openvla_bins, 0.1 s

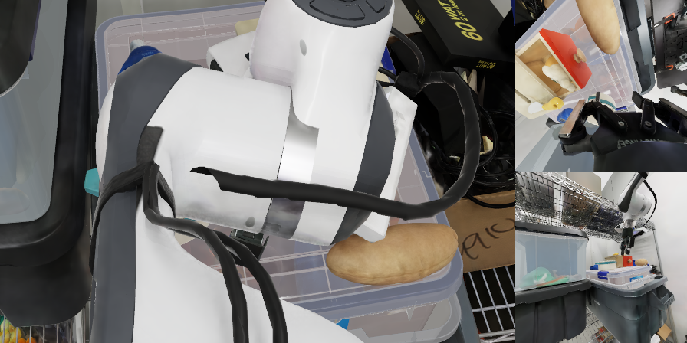R -7 47 795, -18 46 87, -29 82 -50, 75. Camera 1006, 0 -61 -79

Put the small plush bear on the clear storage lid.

115 120 136 125 133 142 196
